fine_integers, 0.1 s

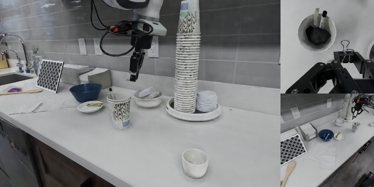R 656 -141 184, -9 25 -96, 90 44 2, 31. Camera 138 -575 349, 74 59 -33, 60 -79 -5
65629,-14083,18355,-15453,-24751,-2388,3134

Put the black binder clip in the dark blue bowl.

62637,-4797,17673,-15489,-24704,-2082,32
